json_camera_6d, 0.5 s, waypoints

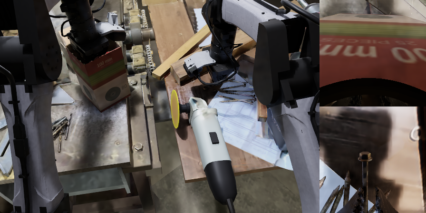R 168 -77 767, 6 62 78, -29 -74 61, 15. L -174 -112 708, 6 66 75, 64 56 -53, 21. Camera 567, -6 -64 -77
{"right": {"position": [0.168, -0.077, 0.767], "rotation": [-0.956, 0.263, -0.132, -0.287, -0.737, 0.612], "gripper": 0.015}, "left": {"position": [-0.174, -0.112, 0.708], "rotation": [0.768, -0.510, 0.386, 0.637, 0.555, -0.534], "gripper": 0.021}}

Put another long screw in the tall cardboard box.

{"right": {"position": [0.170, -0.066, 0.771], "rotation": [-0.956, 0.263, -0.133, -0.286, -0.719, 0.633], "gripper": 0.014}, "left": {"position": [-0.174, -0.112, 0.708], "rotation": [0.768, -0.510, 0.386, 0.637, 0.555, -0.534], "gripper": 0.022}}
